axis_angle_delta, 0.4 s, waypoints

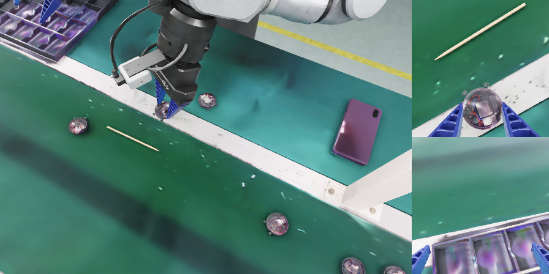R 439 -218 99, 81 13 -57, 15 -99 -1, 103. L 353 195 44, 42 -6 -91, -15 -99 -1, 41. Camera 500 492 535, -31 -33 -89, -74 67 1

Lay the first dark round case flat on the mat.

left position: -4.7 -3.3 -0.6; rotation: -0.03 0.11 -0.99 3.6; gripper: 2.8
